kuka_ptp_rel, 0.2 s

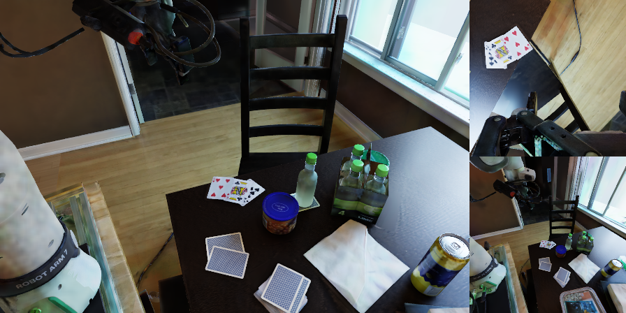R joints 17 -45 3 -161 16 129 -5, 327 159 366, 15 24 -96, -30 93 19, 87. Camera 149 -400 623, 38 66 -65, 85 -53 -3

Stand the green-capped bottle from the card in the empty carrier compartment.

PTP_REL {A1 -1.50, A2 2.01, A3 1.35, A4 1.46, A5 -0.95, A6 -0.75, A7 3.62}
